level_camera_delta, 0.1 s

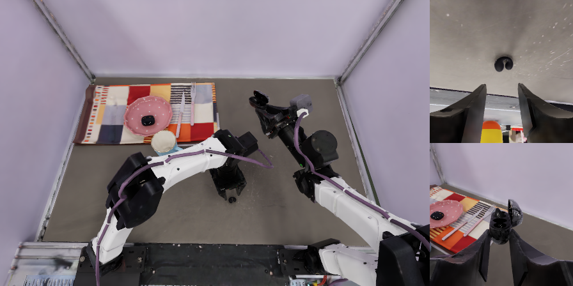R 136 534 378, -52 -14 84, 85 1 53, 25. L 50 747 186, 5 99 -14, 94 0 33, 43. Camera 801, 0 89 45, 100 0 0

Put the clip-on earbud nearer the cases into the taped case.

R500500500500500500485 L500519503500495500499
